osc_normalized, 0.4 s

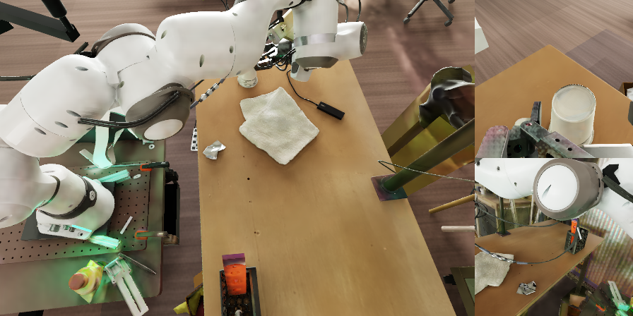R 542 427 222, -66 51 -55, 62 78 -3, 88. Camera 448 -244 825, 2 45 -89, 100 -6 -1

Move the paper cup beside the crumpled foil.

[-0.054, 0.035, -0.012, -0.004, 0.000, -0.093, -1.00]
